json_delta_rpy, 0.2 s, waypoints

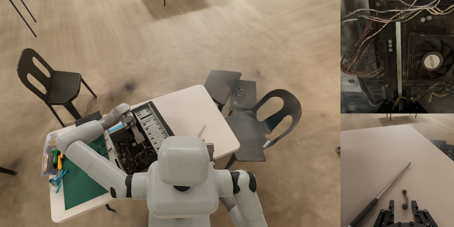R 310 -178 46, 90 2 -44, 2 -100 0, 31. L 410 263 70, 2 -5 -100, -47 88 -6, 6. Camera -161 30 1217, 53 0 -85, -3 -100 -2

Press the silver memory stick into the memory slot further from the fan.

{"right": {"position": {"x": 0.1, "y": -0.3, "z": 0.3}}, "left": {"position": {"x": -3.6, "y": -3.5, "z": -6.9}, "rotation": {"roll": 0.1, "pitch": 0.6, "yaw": 0.0}, "grip": 0.00}}
